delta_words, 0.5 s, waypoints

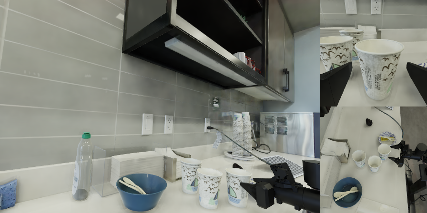R 326 204 556, -56 7 83, 83 0 56, 84. Camera 295, 0 -8 100, 100 -6 0

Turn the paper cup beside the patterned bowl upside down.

R left 24 down 55 away 37 tipaway 0 open 2
